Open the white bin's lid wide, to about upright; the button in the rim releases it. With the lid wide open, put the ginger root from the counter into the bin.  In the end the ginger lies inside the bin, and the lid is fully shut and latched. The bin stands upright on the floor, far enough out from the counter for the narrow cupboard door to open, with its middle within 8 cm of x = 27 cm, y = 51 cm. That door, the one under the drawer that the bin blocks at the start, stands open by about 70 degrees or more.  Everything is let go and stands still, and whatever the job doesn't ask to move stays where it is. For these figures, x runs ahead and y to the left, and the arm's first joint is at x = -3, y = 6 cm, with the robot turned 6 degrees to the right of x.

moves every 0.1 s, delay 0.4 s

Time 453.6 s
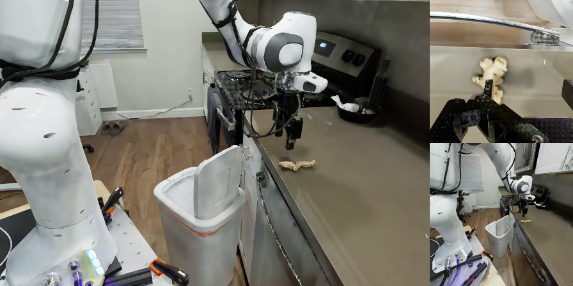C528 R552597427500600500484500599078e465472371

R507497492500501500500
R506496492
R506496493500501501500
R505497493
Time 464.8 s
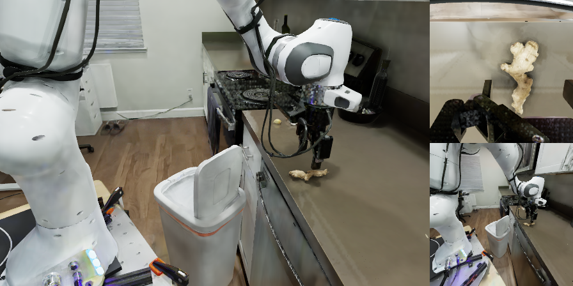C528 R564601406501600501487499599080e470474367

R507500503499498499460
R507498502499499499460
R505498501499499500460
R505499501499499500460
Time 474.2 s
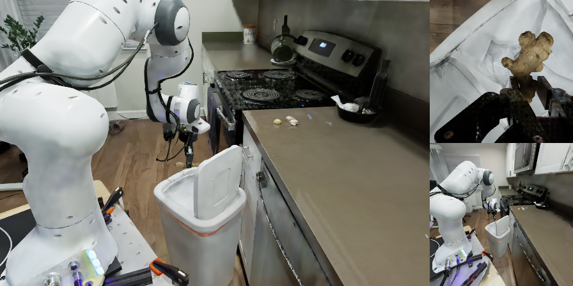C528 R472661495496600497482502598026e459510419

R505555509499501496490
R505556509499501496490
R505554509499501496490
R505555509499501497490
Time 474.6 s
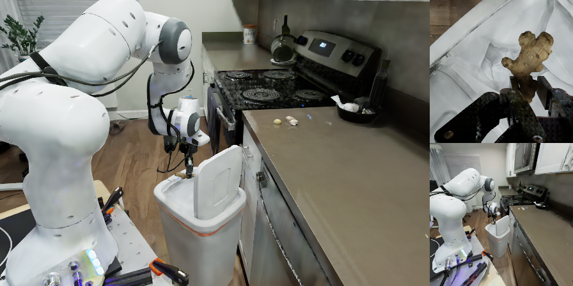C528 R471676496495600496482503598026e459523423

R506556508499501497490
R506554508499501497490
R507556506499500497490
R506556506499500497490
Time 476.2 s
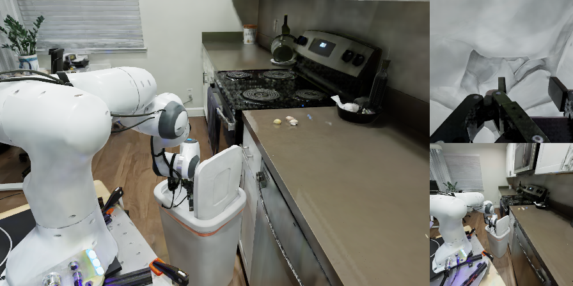C528 R471720499498600498483501599056e455570422

R500502498
hold
hold
hold
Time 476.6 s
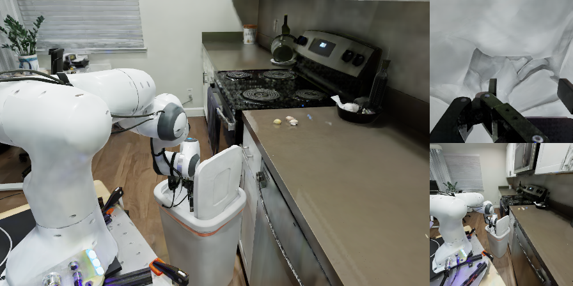C528 R472720498498600495483505598070e454571422

hold
R497477502501494500505
R493456505501487500505
R489435506502480500509
R487421505501475500505
R481417503501473501509
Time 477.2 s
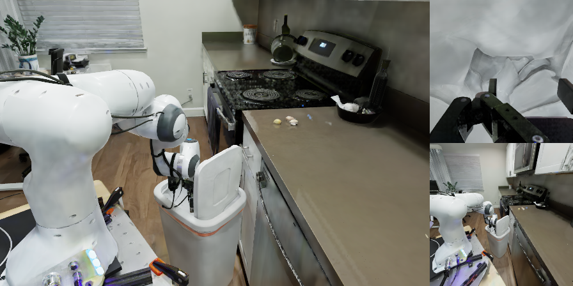C528 R472721498499600495483505598070e454571422

R475418501501472501500
R464431504501471502507
R456443508501470502500
R452462511501473501500
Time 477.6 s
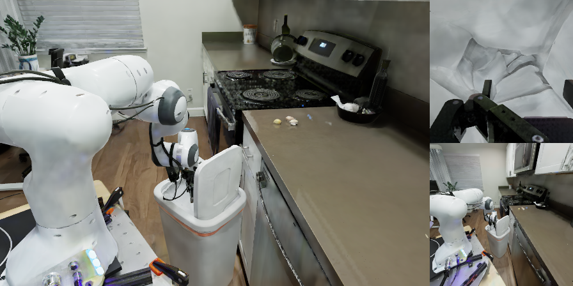C528 R471707504500600497468503595080e454559426

R453477512501476501500
R459488512500479500500
R472493507500485500500
R480494509500487500500
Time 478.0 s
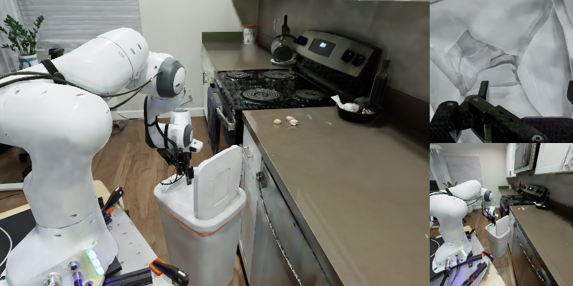C528 R461687510500600499443501582087e453542428

R485495511501488500500
R486496512501489500500
R486498512501490500500
R487500510501491500500
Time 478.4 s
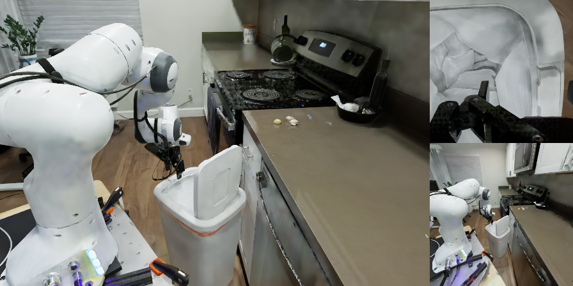C528 R451685513500600499433501574087e449540429

R488501510501492500500
R489501509501492500500
R490501509501493500500
R490501509501493500500
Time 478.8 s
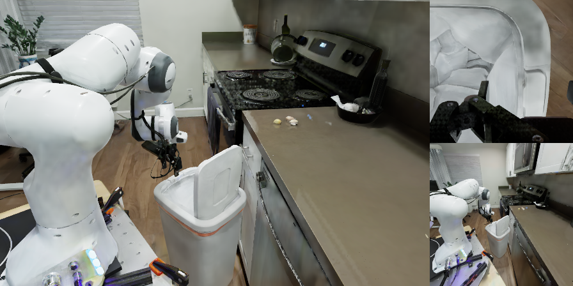C528 R447684516500600499427501569087e447540430

R492501508501493500500
R494500506501494500500
R497500505501495500500
R498500504501496500500
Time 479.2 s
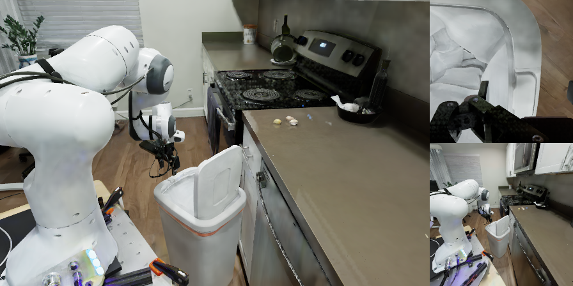C528 R444684518500600499425500567087e446541430

R499500503501496500500
R498500502501496500500
R498500502500497500500
hold
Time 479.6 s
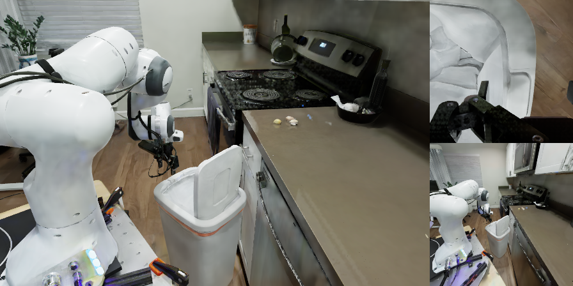C528 R443684519500600499424500565087e445542430

hold
hold
hold
hold
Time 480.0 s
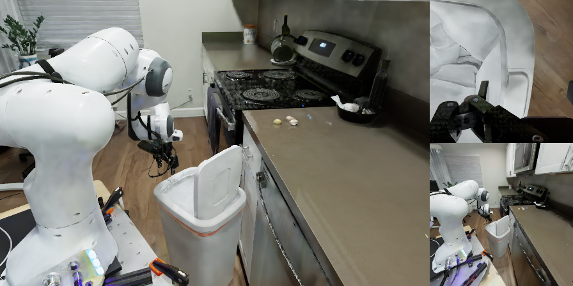C528 R442684519501600500422501563087e445543430

hold
hold
hold
hold
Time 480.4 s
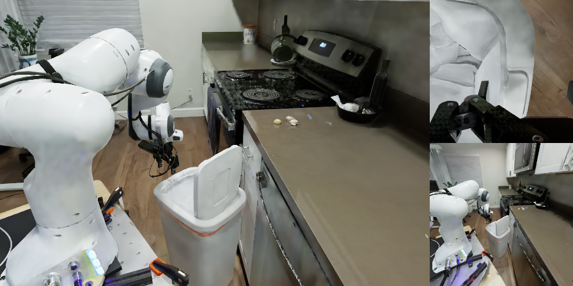C528 R443684520500600500422500563087e445543430

hold
R500512500
R500524500
R500535500
R500542501
R499543503
R500542505
R500534507
R500527508
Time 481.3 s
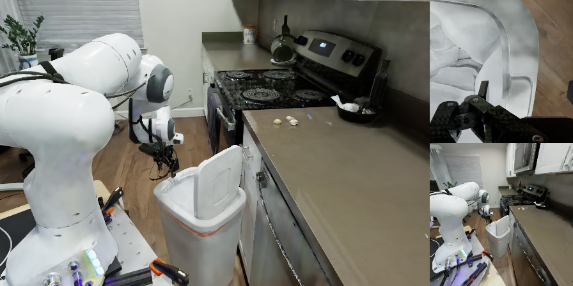C528 R443690518499600499422500563087e445548430

R499516508502499499460
R499508507502499500460
R498502506501500500460
R498500505501500500460
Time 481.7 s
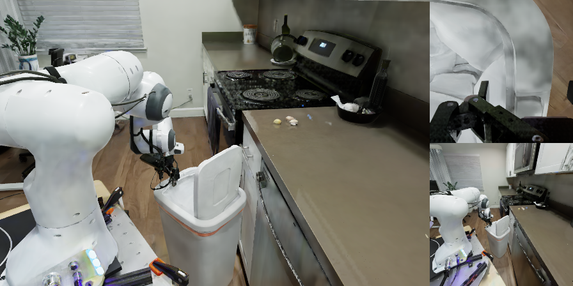C528 R443701517499600499422500563087e444559429

R498499504500500500460
R497500503500500500460
R497500501500500500460
R500501500500500500460
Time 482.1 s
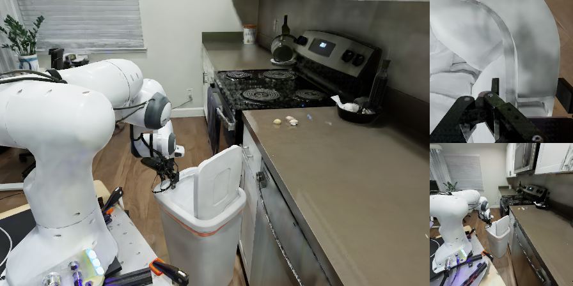C528 R443704518500600500422500562060e443564428

R500501500500500500460
R500501500500500500460
hold
hold
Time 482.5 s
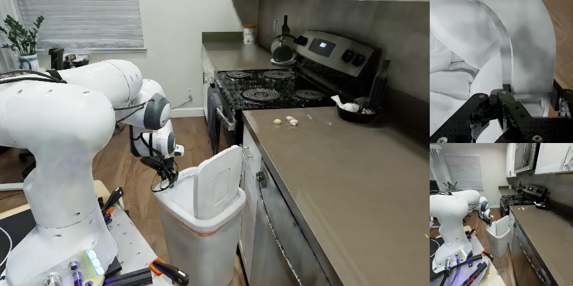C528 R443704519500600500422500562043e442565428

hold
hold
R494495498500499500490
R489490496500498500490
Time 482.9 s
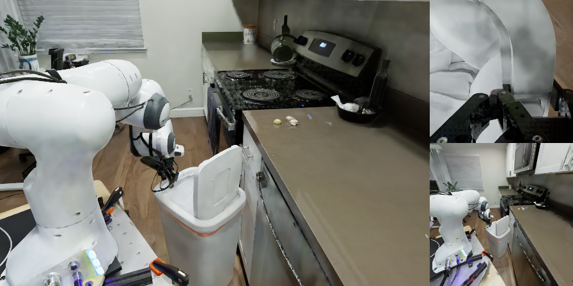C528 R443704519500600500422500562043e442565428

R476490492500494500490
R464490488500491500490
R455490484500489499490
R452490481500488499490
R452490478500488499490
R454490476500489500490
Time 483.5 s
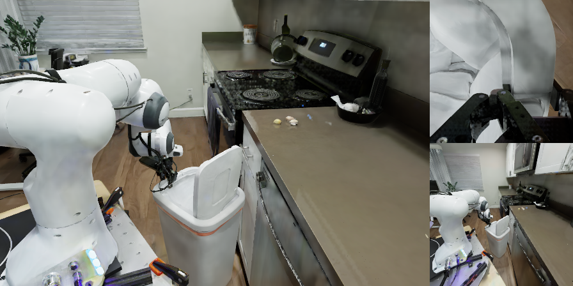C528 R440704519499600500420500560043e441564428

R455490474500489500490
R455490473500490500490e482466507
R454490472500490500490e480467506
R453490470500490500490
